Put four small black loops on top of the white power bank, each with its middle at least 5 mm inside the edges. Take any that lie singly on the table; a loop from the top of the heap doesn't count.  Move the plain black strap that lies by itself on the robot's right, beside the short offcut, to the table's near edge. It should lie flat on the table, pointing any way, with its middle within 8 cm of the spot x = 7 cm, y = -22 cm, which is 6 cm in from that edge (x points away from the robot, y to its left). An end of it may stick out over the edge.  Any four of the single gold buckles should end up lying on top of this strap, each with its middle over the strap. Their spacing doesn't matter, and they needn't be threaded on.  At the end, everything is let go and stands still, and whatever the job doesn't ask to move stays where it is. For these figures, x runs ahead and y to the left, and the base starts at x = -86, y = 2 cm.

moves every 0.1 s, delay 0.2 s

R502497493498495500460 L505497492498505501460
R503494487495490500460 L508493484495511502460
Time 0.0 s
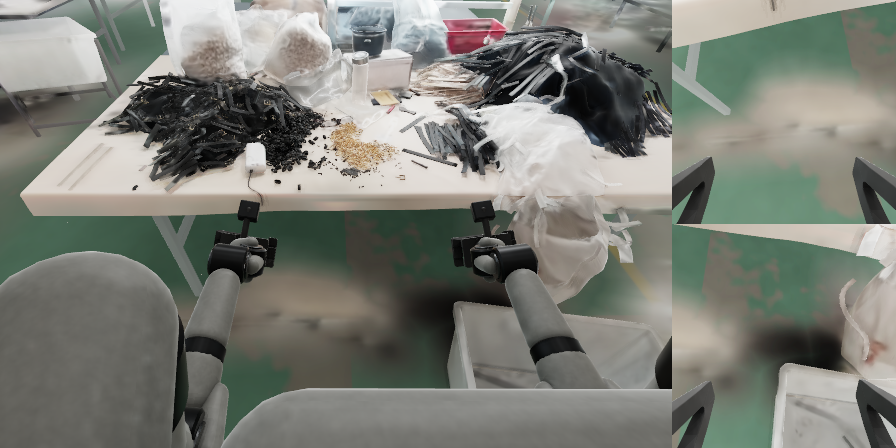C546 R586657383515566574598479500089e574604266 L446658383491567574598518496089e453605265

R506492479493486499465 L512490476492516503460
R506492475491484499486 L512492471491518503472
R507492471490482498500 L515490468490520503488
R508491470489480498500 L516489465489522504500
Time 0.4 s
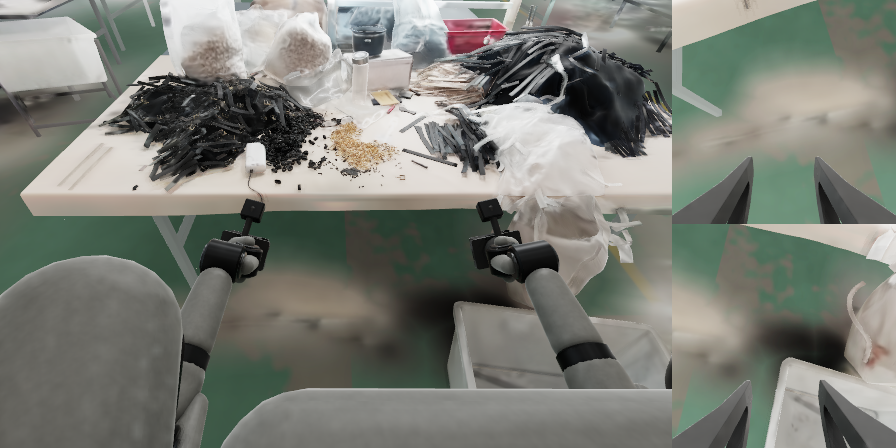C546 R588653378504570571597479514040e582602262 L451654377501572570596518480034e446603262

R509489468489479499500 L518487463489524505500
R510489466489479499500 L517486462489524505500
R512488465489478498500 L516486461488524505500
R510488465488478498500 L516483463489524505500
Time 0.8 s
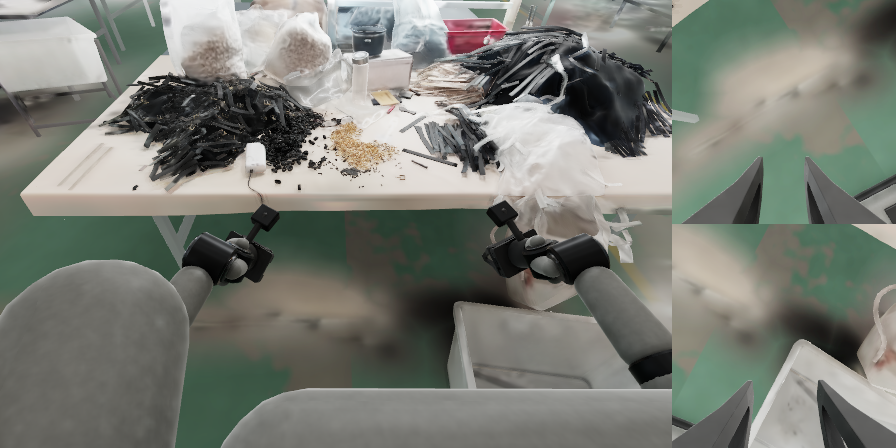C546 R589648367486579560589483543040e599593255 L459649364519581556584516448026e432595257

R510488467489479498500 L516483465490524505500
R509487469489479498500 L515485465489523504500
R508490470490481498500 L513486469490521504500
R507491472490482499500 L512485473492519504500
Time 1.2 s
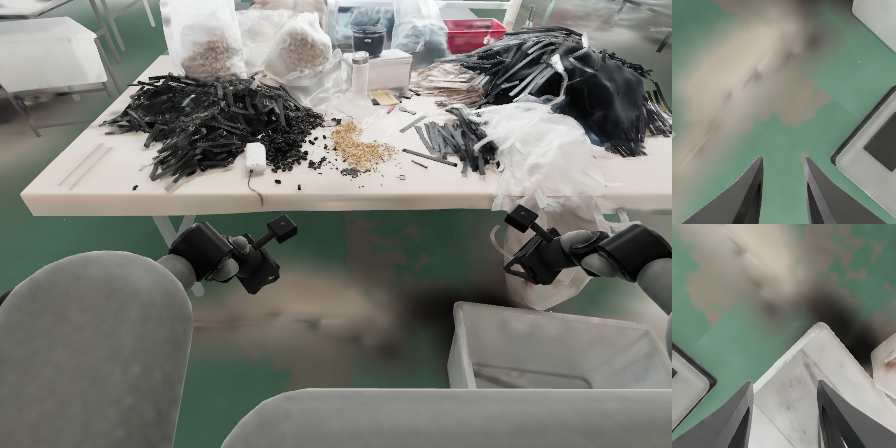C546 R593642355472587542571490569040e612579250 L467643349530589534561509421026e419582258

R506494475491485499500 L511487478494517504500
R505495477492487499500 L509488482495515503500e492470510
R502498486495493500500 L503492491498509502500e494479507
R500502492498497500500 L498495499501503501500
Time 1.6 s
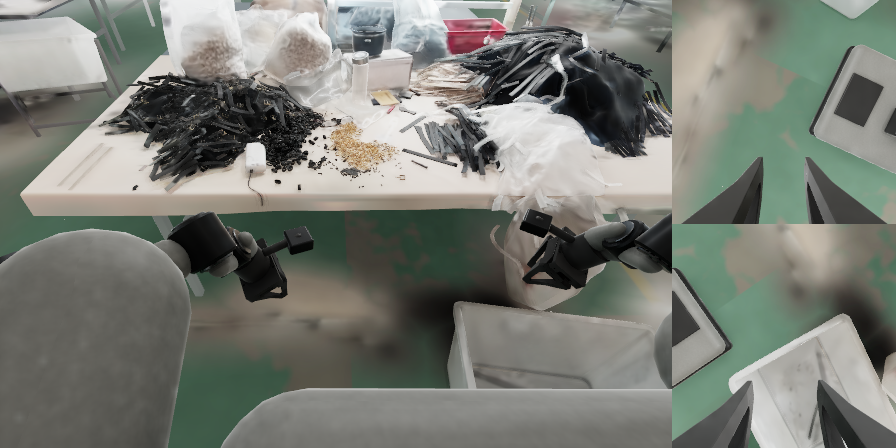C546 R596637346466591525554497584040e618568249 L474639337533593513539499408026e414570261

R499504496 L497499501
R499503496
R499501498
hold
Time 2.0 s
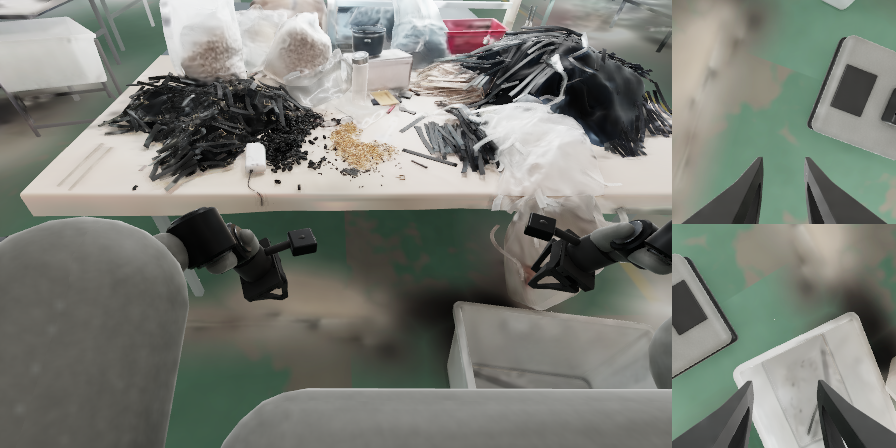C546 R596637343465591521550499586040e619565248 L474637336533594511535499406026e413566263

hold
hold
hold
B505500500
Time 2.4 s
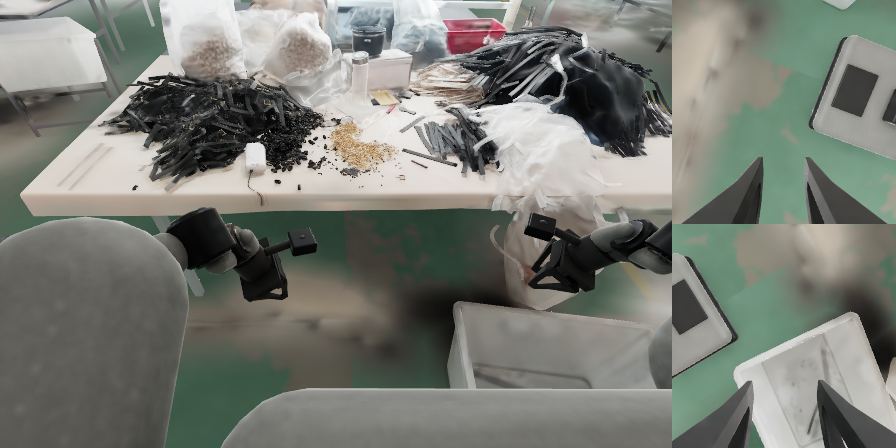C546 R596637343465591521550499587040e620565248 L474637336533594511534499406026e413565263

B510501500
B515501500
B518502500
B519502500
B519502500
B519502500
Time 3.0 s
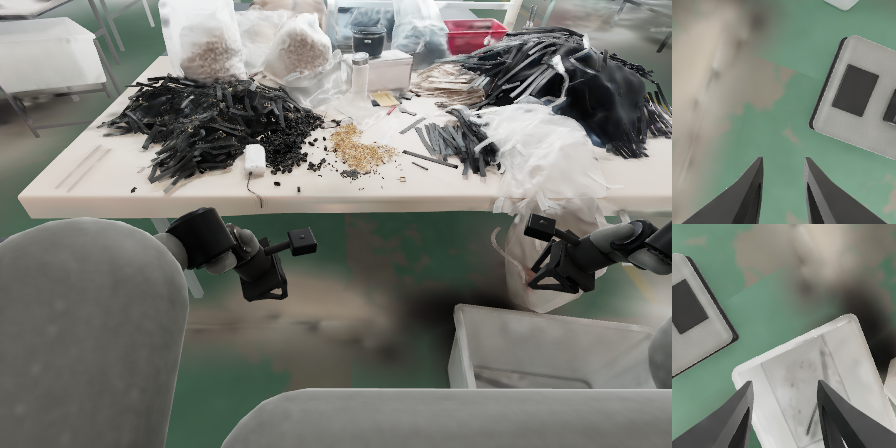C545 R600635350465591520549500587040e624563255 L477635342533594512535500406026e417563268

B519502500
B519502500
B519502500
B519503500
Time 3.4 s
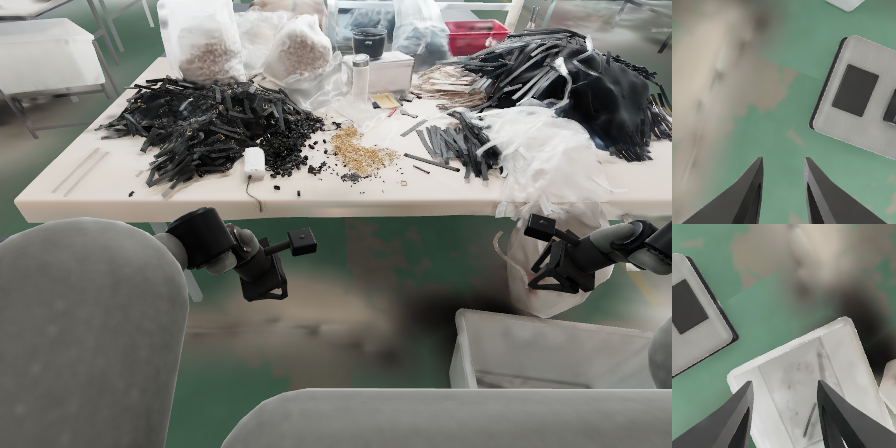C545 R597632345465591521550500587040e621560250 L475633338533594511534500406026e414561265

B519503500
B519503500
B519502500
B519502500
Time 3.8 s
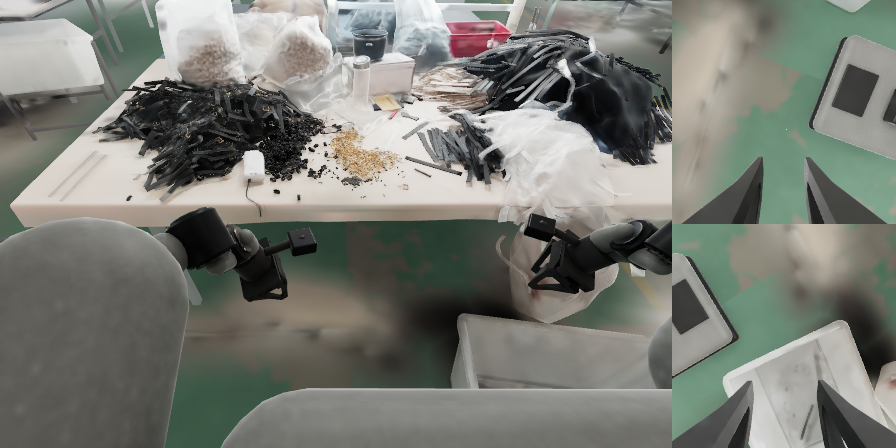C546 R599637344465591521550500587040e623565249 L477637337533594512535500406026e416565263

B519502500
B519502500
B519503500
B519503500
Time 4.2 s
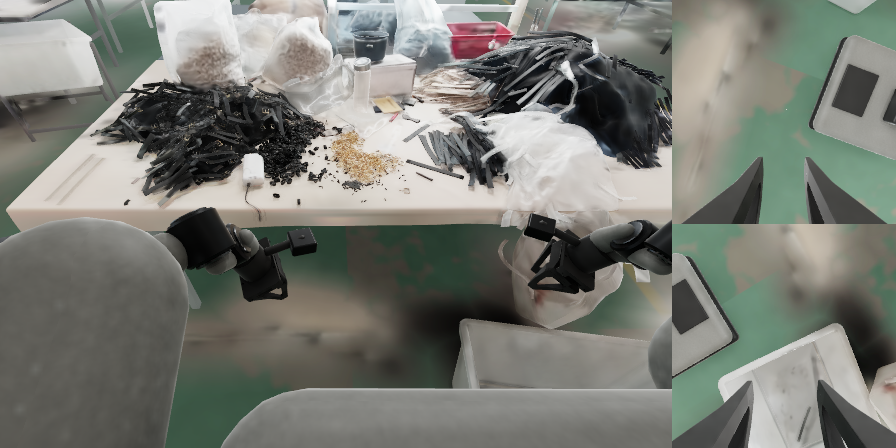C546 R598632351465591520549500587040e622560256 L475632342533594512535500406026e415560268

B518503500
B519502500
B518502500
B519502500
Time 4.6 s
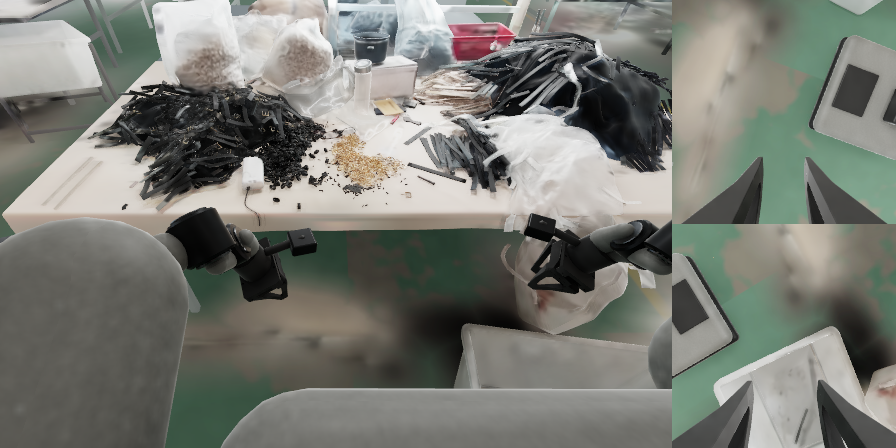C545 R599635347465591521550500587040e622563252 L476635340533594511534500406026e415563267

B519502500
B519502500
B519502500
B519503500
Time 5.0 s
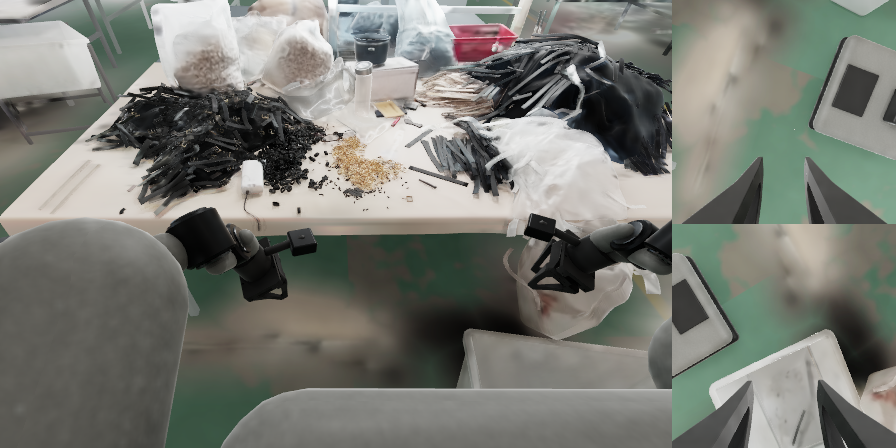C546 R595638345465591520549500587040e619567250 L473639337533594512535500406026e412567264

B519503500
B519503500
B519502500
B519502500
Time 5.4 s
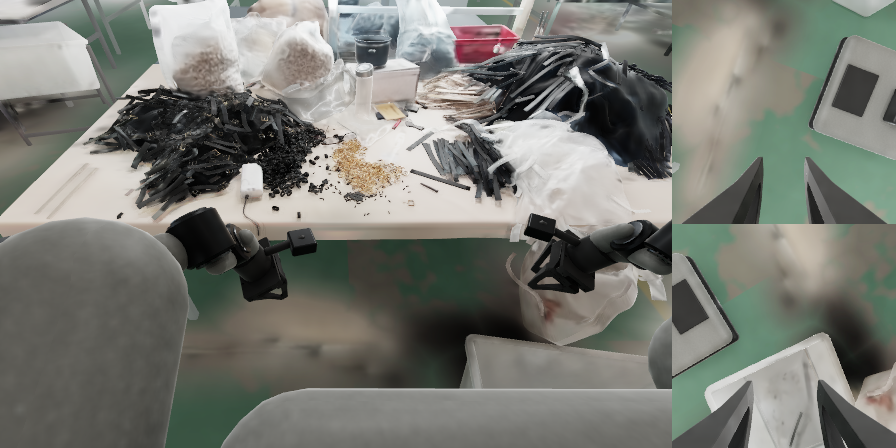C545 R601636347465591521550500587040e625565252 L479637340533594512534500406026e418565267

B519502500
B519502500
B519503500
B519503500
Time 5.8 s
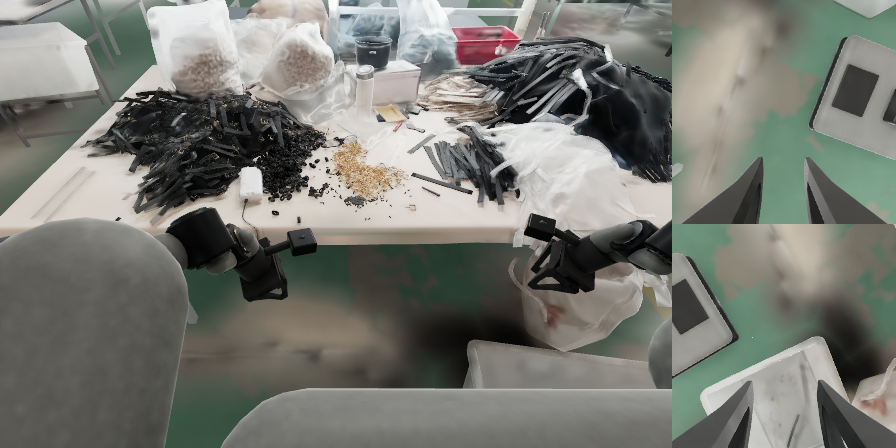C546 R594635344465591520549500587040e618563249 L472635336533594512535500406026e411564263

B519503500
B519502500
B519502500
B519502500
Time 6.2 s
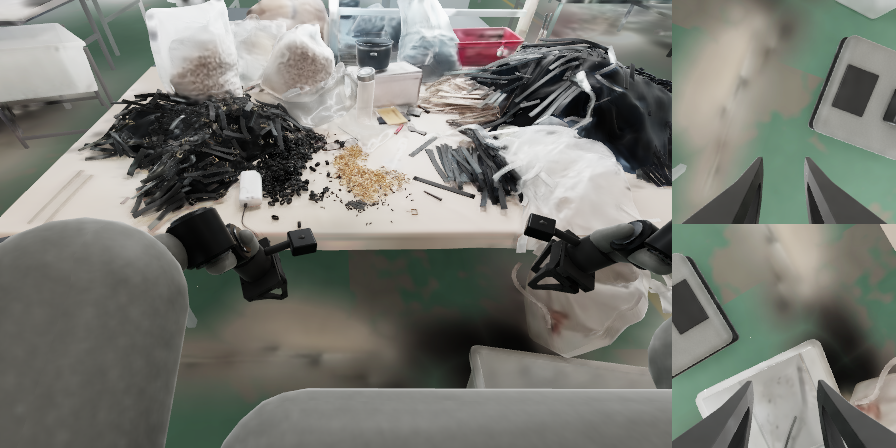C545 R598634351465591520549500587040e622562255 L475634343533594512535500406026e414562269

B519502500
B519502500
B519503500
B519503500
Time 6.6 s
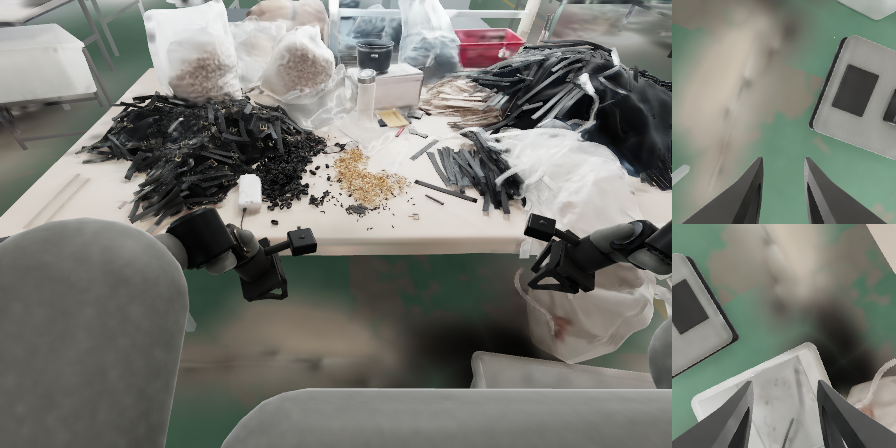C545 R600636346465591521550500586040e623564251 L478636339533594511534500406026e416564267

B519503500
B518502500
B518502500
B518502500
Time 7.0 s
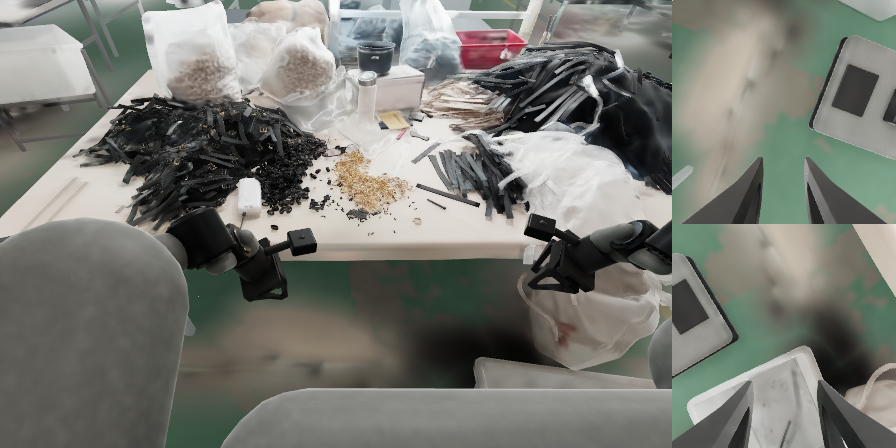C546 R596636346465591521550500587040e620565250 L474637338533594512534500406026e413565265

B519502500
B519503500
B519503500
B519503500
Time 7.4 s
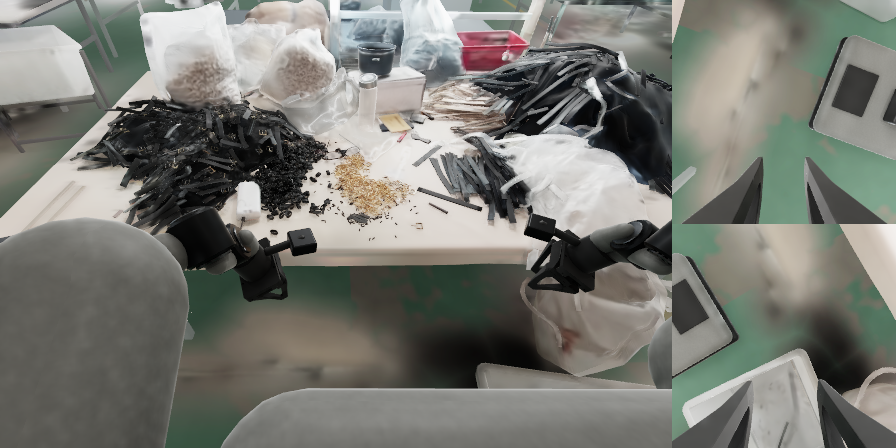C546 R602635343465591521550500587040e625563248 L480635336533594512534500406026e418563263

B519502500
B519502500
B519502500
B519502500
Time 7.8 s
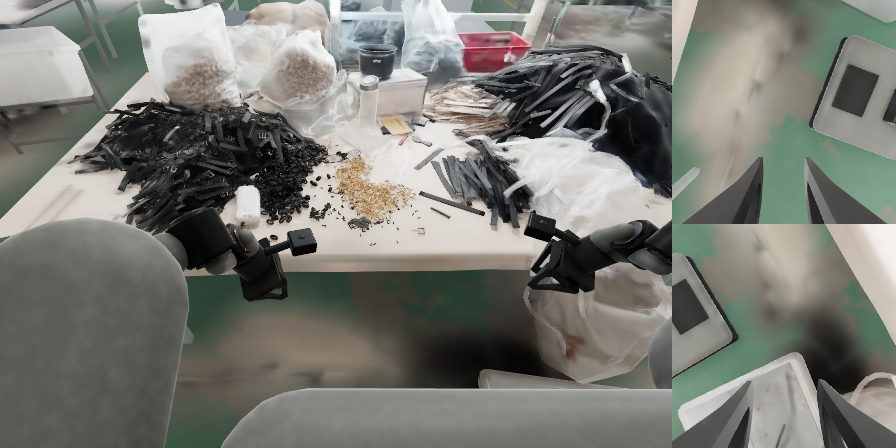C546 R596634345465591520549500587040e620563250 L474635337533594512535500406026e413563263

B519502500
B519502500
B519503500
B519503500
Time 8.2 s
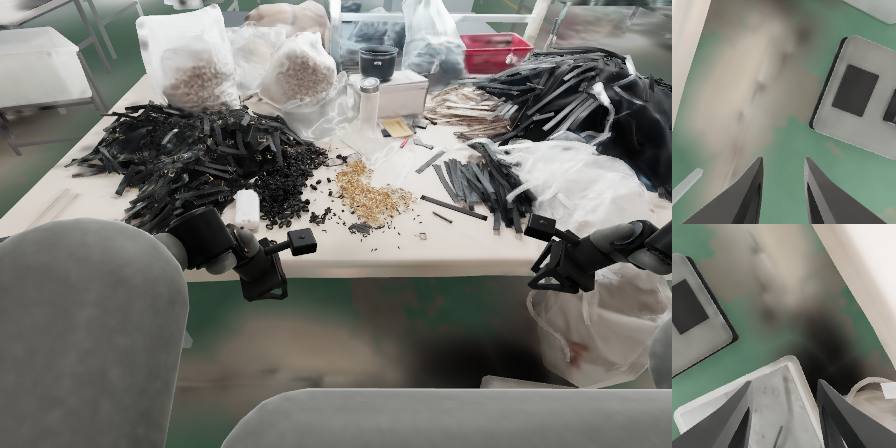C546 R598635345465591521550500587040e622564250 L476636338533594511534500406026e415564265

B519503500
B519502500
B519502500
B519502500
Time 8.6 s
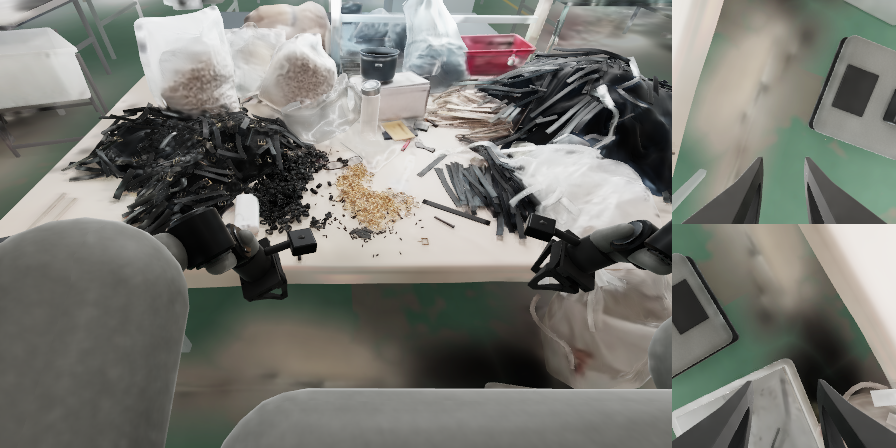C546 R597637345465591520549500587040e621566250 L475638337533594512535500406026e414566263

B519502500
B519503500
B519503500
B519503500
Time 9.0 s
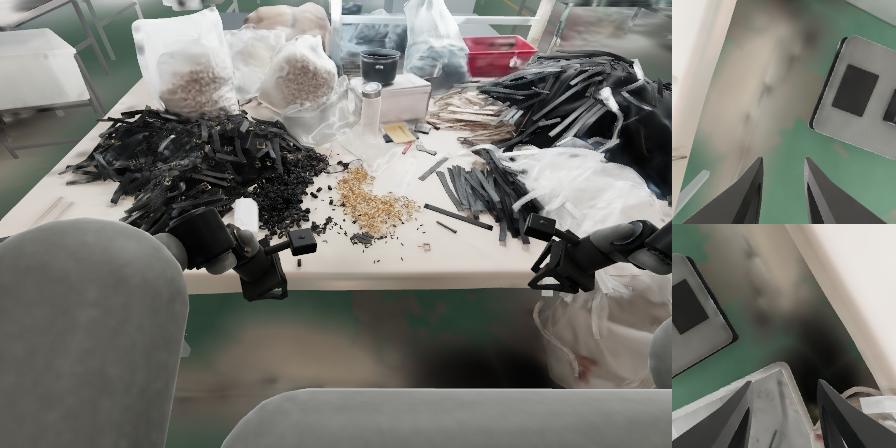C546 R597635347465591520549500587040e622563252 L475635338533594512536500407026e414564264

B519502500
B519502500
B519502500
B519502500
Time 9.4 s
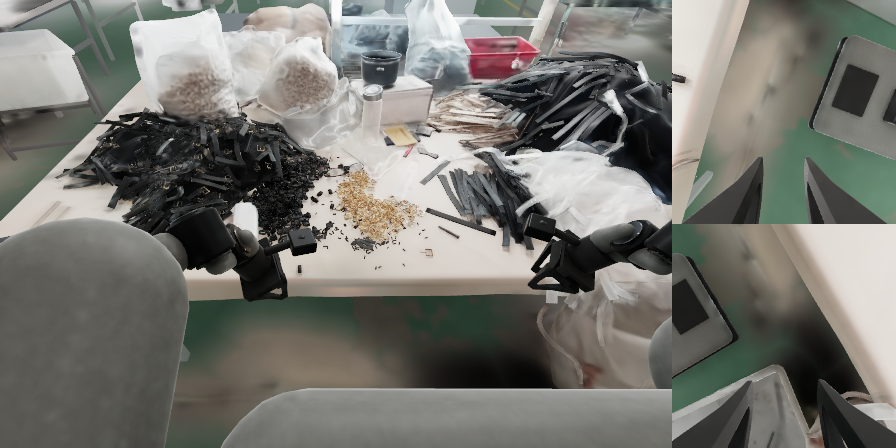C545 R598635345465591521550500587040e621563250 L475635338533594512534500406026e414563265

B519502500
B519502500
B519503500
B519503500
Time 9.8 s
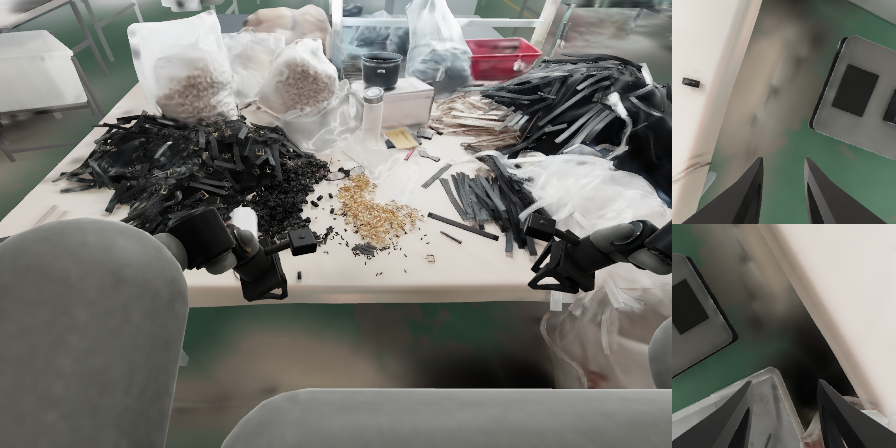C546 R596635346465591521550500586040e619564250 L474636339533594511534500406026e412564267

B518503500
B518502500
B519502500
B519502500
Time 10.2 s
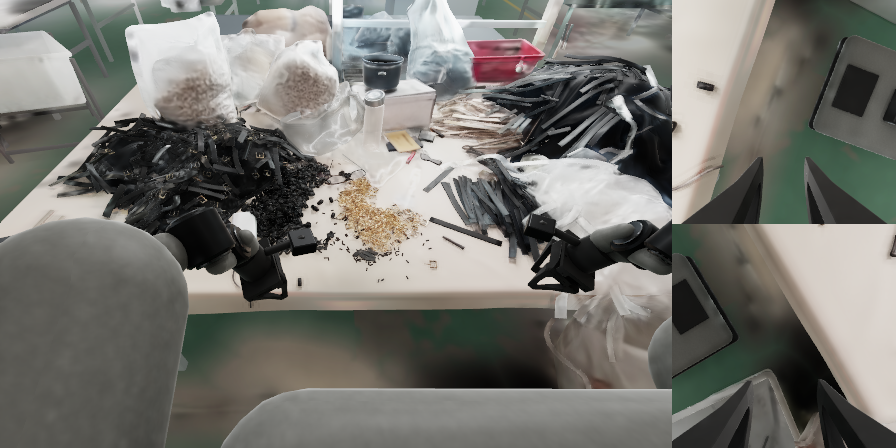C546 R598636345465591521550500587040e621565250 L475637337533594512535500406026e414565264

B519502500
B519503500
B519503500
B519503500
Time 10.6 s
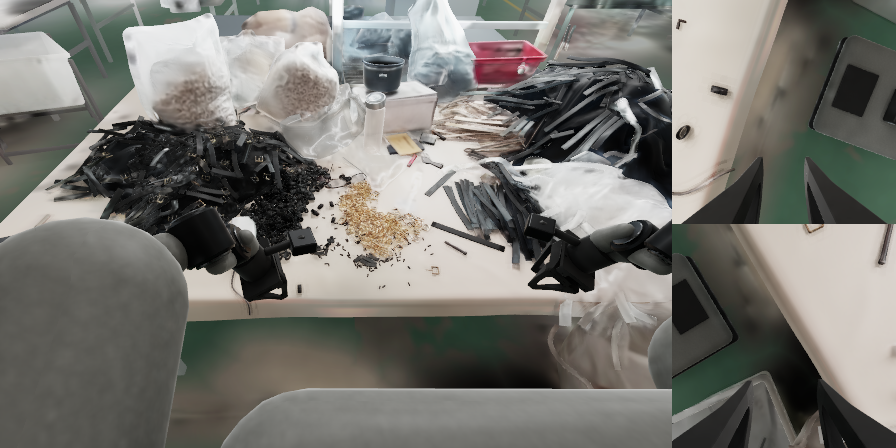C546 R596638348465591521551500586040e618566252 L474638342533594511533500406026e411566269

B519502500
B519502500
B519502500
B519502500
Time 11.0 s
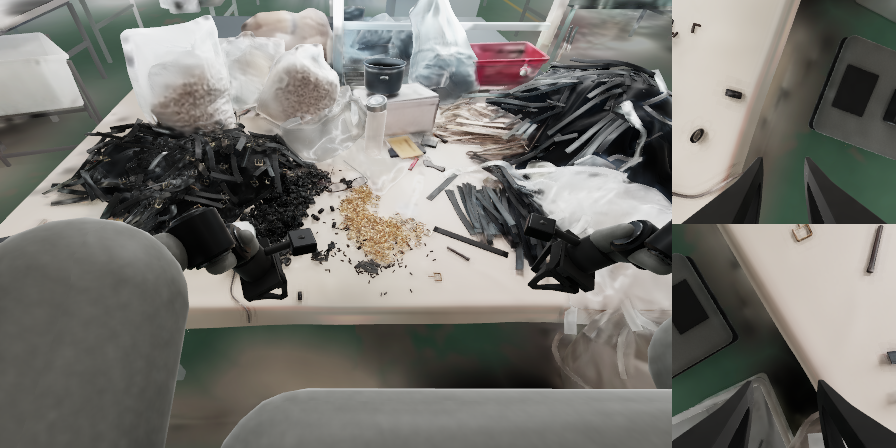C546 R596636345465591521551500586040e618564249 L474636339533594511533500406026e411564267

B519502500
B519503500
B519503500
B519503500
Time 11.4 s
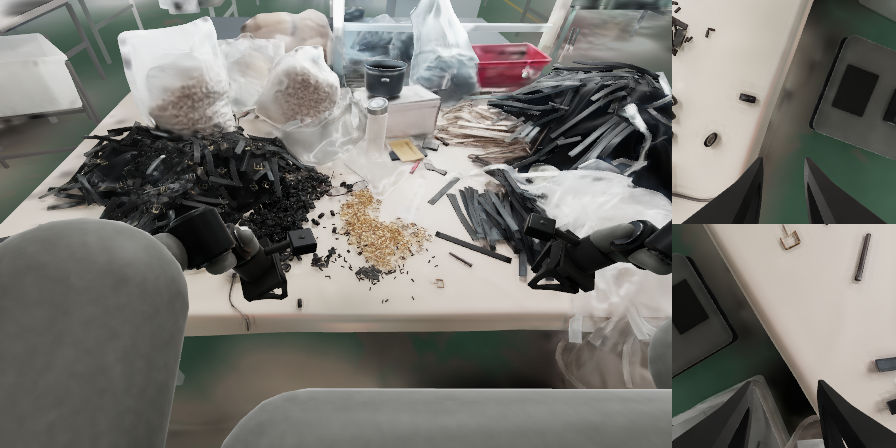C545 R597635346465591521550500587040e621563251 L475635339533594512535500406026e414563265

B519502500
B519502500
B519502500
B519502500
